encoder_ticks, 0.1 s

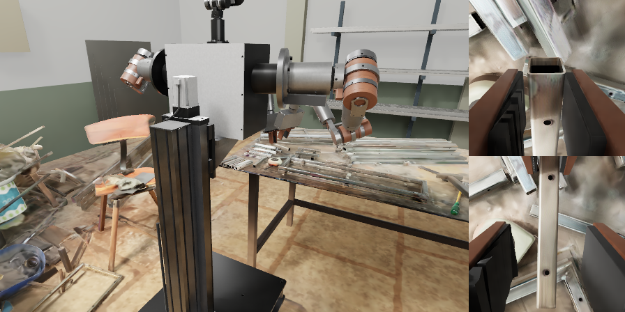R joints -48 88 66 -89 31 106 -20, 467 -54 142, 14 31 -94, 92 -40 0, 32. L joints -139 -108 130 -58 -31 97 -125, 494 9 98, -8 -19 -98, 91 -41 0, 16. Camera -874 -528 557, 81 46 -35, 49 -87 0
1507,3047,2797,1040,2404,3254,1823,32,471,819,3529,1388,1696,3153,622,16

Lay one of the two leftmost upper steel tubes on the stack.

1495,3047,2790,1051,2397,3233,1819,31,471,819,3529,1387,1696,3153,622,0
